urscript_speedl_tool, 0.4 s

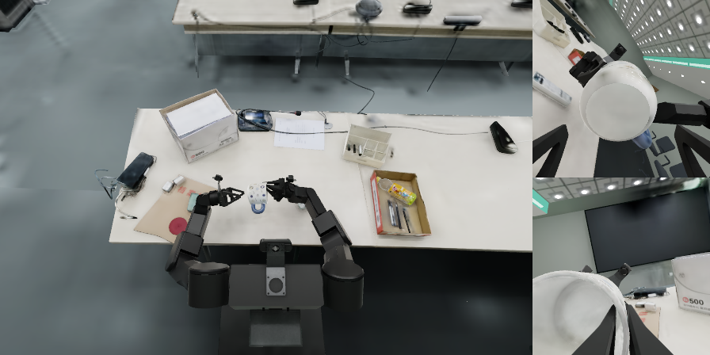R -7 1150 604, -91 -39 11, 3 20 98, 10. L -119 1160 557, 99 -15 6, -9 -81 -57, 99. Camera 1358, 0 87 49, 100 0 0

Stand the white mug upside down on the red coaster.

speedl(in_tool([0.000, 0.000, 0.000, 0.00, 0.00, 0.00]), a=5) # right
rq_move(255) # right
speedl(in_tool([-0.004, -0.008, 0.078, -0.04, 0.03, 0.00]), a=5) # left
rq_move(0) # left
